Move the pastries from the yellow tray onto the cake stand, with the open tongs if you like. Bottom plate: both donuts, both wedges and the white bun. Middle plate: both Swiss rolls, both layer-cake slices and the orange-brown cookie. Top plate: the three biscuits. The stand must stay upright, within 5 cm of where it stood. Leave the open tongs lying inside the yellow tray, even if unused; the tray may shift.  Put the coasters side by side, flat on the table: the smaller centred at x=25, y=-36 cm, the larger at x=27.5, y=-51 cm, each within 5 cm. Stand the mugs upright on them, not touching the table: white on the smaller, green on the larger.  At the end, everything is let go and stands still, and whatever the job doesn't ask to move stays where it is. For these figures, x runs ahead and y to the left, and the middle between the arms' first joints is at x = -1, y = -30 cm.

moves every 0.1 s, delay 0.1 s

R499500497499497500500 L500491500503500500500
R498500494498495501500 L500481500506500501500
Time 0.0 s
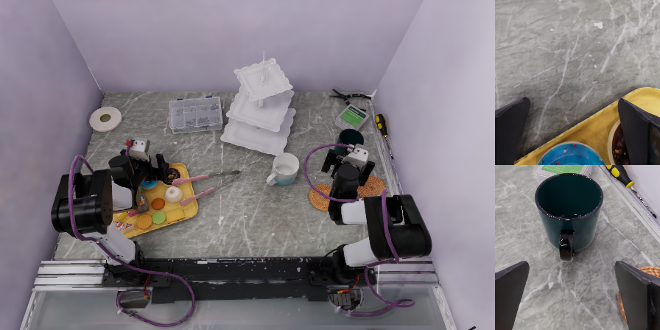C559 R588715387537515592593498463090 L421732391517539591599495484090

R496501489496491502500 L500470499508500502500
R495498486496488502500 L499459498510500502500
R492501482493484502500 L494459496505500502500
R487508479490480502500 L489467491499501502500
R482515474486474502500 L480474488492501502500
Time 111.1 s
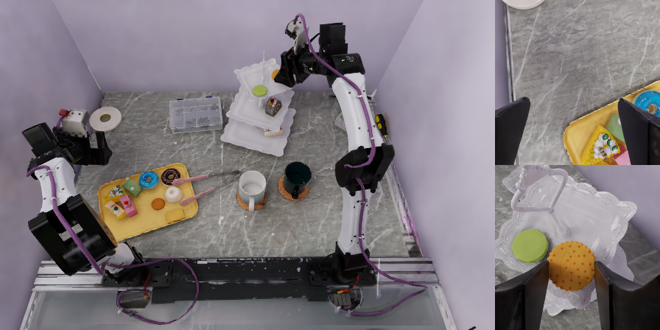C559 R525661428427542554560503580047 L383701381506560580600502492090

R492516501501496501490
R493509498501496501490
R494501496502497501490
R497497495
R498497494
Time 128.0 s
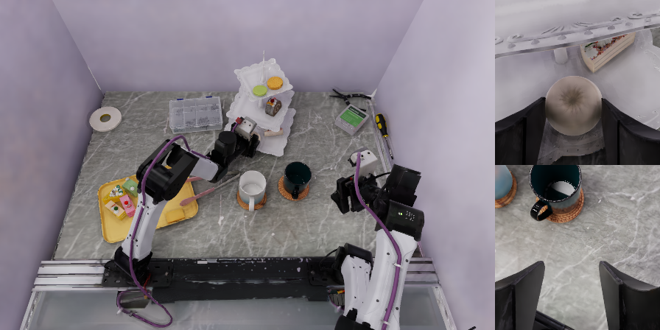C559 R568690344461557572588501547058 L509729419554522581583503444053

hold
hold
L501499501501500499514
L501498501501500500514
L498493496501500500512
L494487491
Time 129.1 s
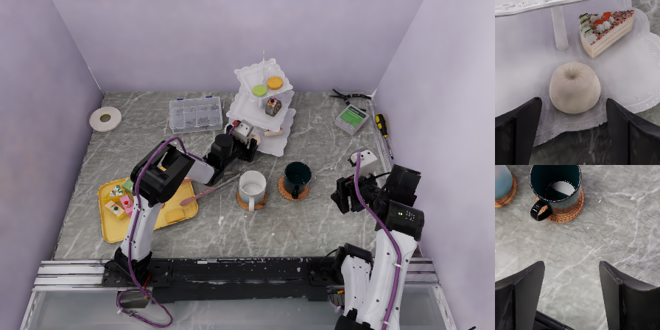C559 R568690344461557572588501547058 L505729414554524581583503444066

L482487473502503499500
L481490473499506501500
L480489474497508503500
L473489473494510505500
L466491472492511507500
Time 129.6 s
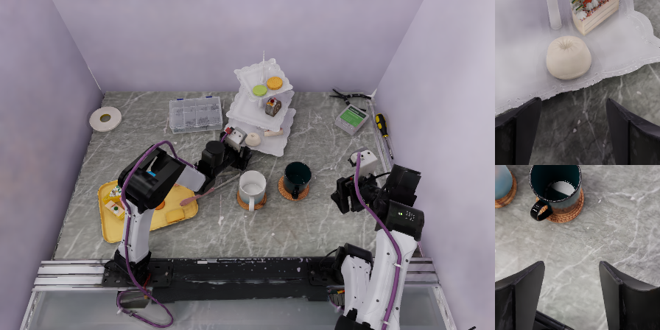C559 R568690344461557572588501547058 L500727405558526577580502440066

L457493465490513509500
L452496459488514510500
L447498454487515511500
L445498451486514511500
L445499448486514511500
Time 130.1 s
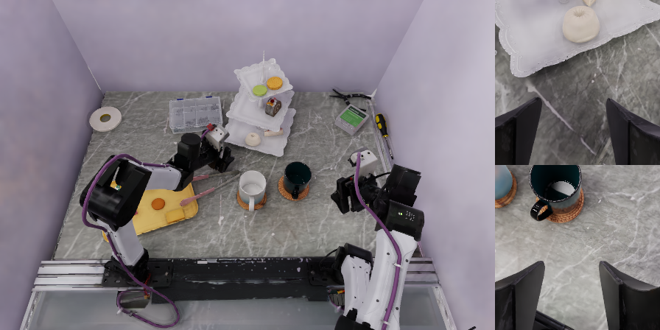C559 R568690344461557572588501547058 L484720396563538568573503431066

L444502445486513511500
L443505440486512510500
L440506437485512509500
L437505433486510508500
L435502431486509506500
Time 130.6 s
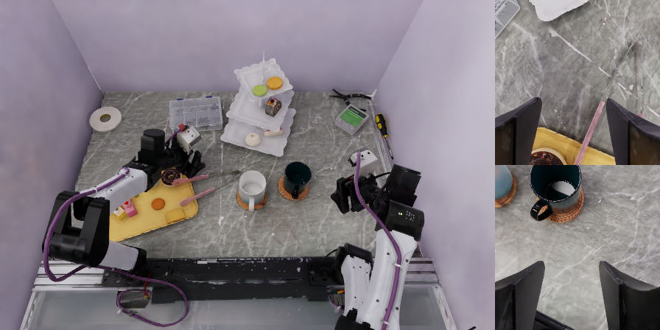C559 R568690344461557572588501547058 L460713383563549560567504426066

L436501430488508504500
L439499430489507502500
L443496436492505500500
L448491443496503498500
L456491450498502497500
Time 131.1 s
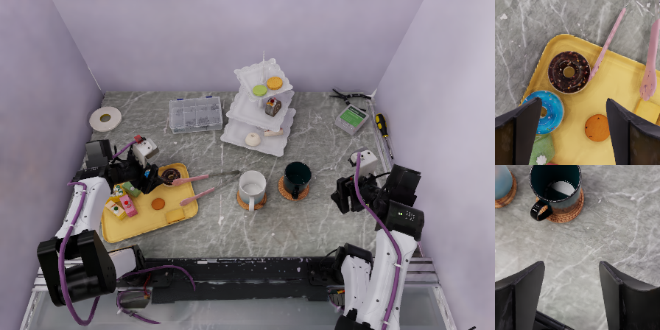C559 R568690344461557572588501547058 L429710366555559558570505429066

L465493455499502496500
L474496461500502494500
L479499466501501493500
L484500471502500492500
L488499476503500492500
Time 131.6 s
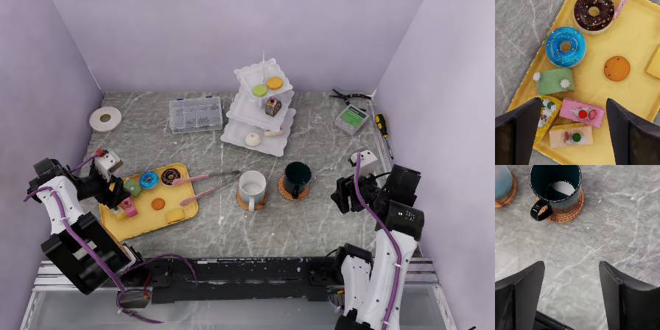C559 R568690344461557572588501547058 L408709354549561562575506434066

L492499481503500492500
L495499484504499492500
L496500485504498492500
L496501486504498492500
L496504487505497492500
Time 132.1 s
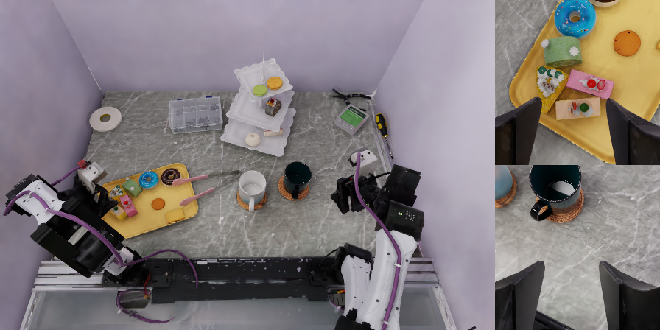C559 R568690344461557572588501547058 L399712348548559565577507437066

L496506488505497492500
L499508488505496491500
L503510489504495489500
L509506492503497488500
L515502494502498489500
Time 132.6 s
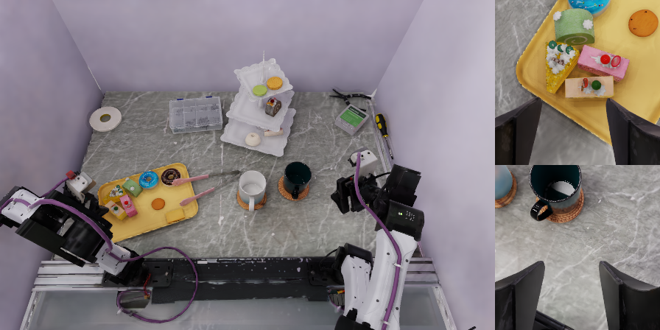C559 R568690344461557572588501547058 L391716344545557569580508441066

L518498497502499490500
L519496497502498490500
L519496497501498489500
L519496497501498489500
L517496497501498490500
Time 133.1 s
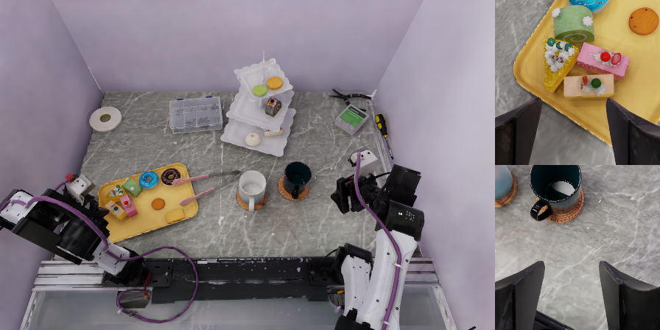C559 R568690344461557572588501547058 L392717343546555569580507441066

L512496497501498493500
L507497498500499496500
L503497499
L501498500
hold
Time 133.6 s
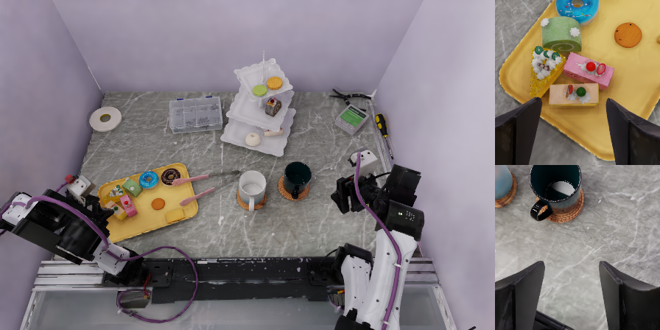C559 R568690344461557572588501547058 L396716343549551570582501442066

hold
hold
hold
hold
L501510504500498501515
L504519508500495501515
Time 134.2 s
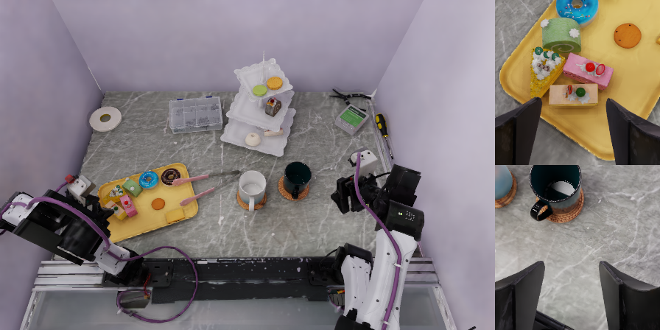C559 R568690344461557572588501547058 L396716343549551571582502442068

L503528509500494501511
L499530510501495502500
L491528510502496503500
L490527508502497503500
L494525506
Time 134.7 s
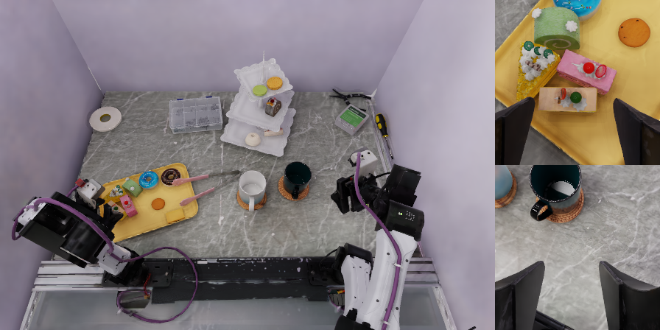C559 R568690344461557572588501547058 L398725344545552572584502446081

L498522504501499499500
L499515503
L498509503
L498505503
L499504503
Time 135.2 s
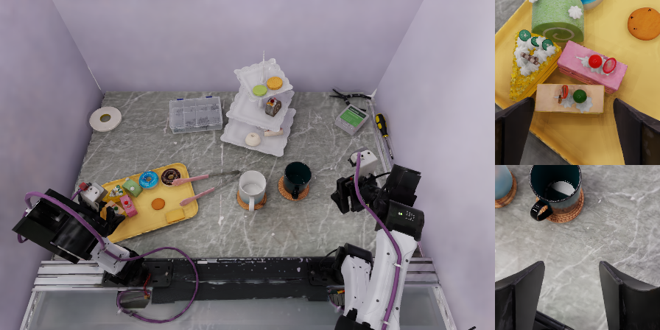C559 R568690344461557572588501547058 L397730344545552572584502446081

L499504502
L500504502
L500504502
L500502501
hold
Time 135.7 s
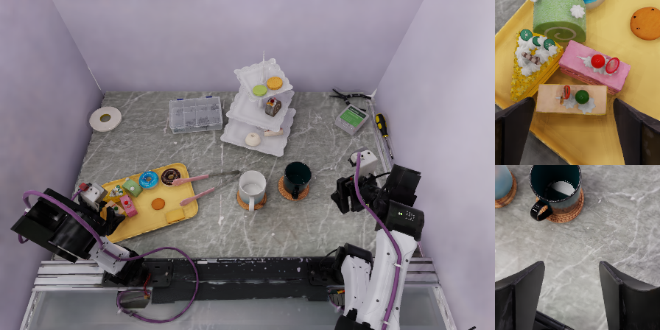C559 R568690344461557572588501547058 L397731345545552573585502447081

hold
L501500500500500500493
L501500500499500500493
L501500500499500500486
L500500500500500500486
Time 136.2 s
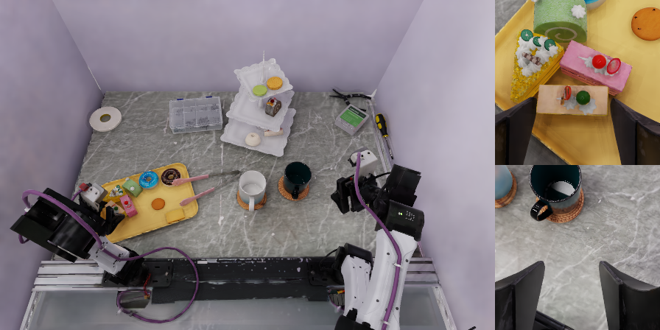C559 R568690344461557572588501547058 L397731345545551573585502447074

L500500499500500501486
L499500499500500501486
L500500500500500501486
L500499500500500501486
L500499500500500501486
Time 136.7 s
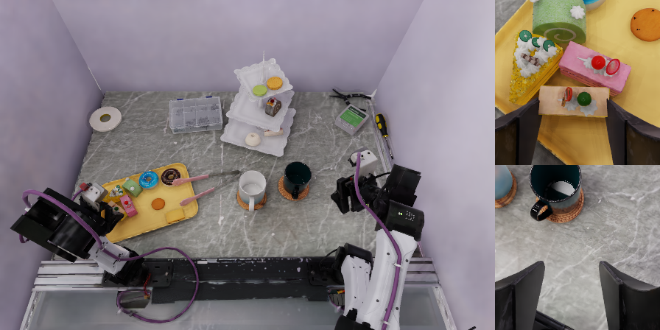C559 R568690344461557572588501547058 L397731345545551573585502447062

L499499499500500501493
L499499499500500500493
L499500500500500500493
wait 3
L500490500
L501480499
L502467499499500499490
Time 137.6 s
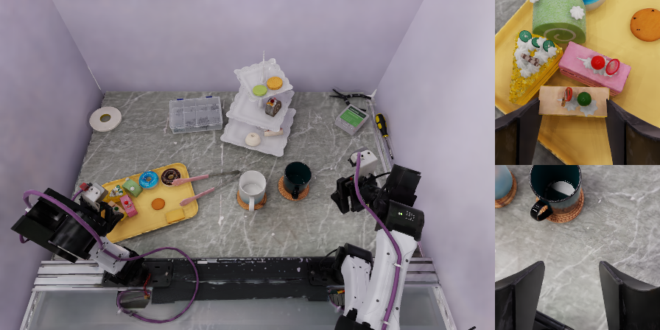C559 R568690344461557572588501547058 L398731345545551573585502447062

L501458499499500498490
L503459502
L506464503497500496490
L511471506497500496490
L512474510497501497490
